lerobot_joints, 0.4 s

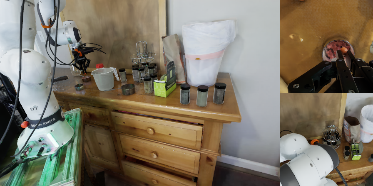R joints 36 15 39 -127 -16 140 -23, 142 538 77, 1 5 -100, -94 -34 -2, 11. Camera 238 -591 373, 24 86 -44, 94 -32 -11
{"j1.pos": 36.3, "j2.pos": 15.4, "j3.pos": 39.1, "j4.pos": -127.2, "j5.pos": -16.2, "j6.pos": 140.3, "j7.pos": -23.1, "grip.pos": 13}

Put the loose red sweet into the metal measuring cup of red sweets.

{"j1.pos": 39.5, "j2.pos": 20.8, "j3.pos": 37.4, "j4.pos": -121.5, "j5.pos": -19.1, "j6.pos": 136.1, "j7.pos": -20.8, "grip.pos": 0}
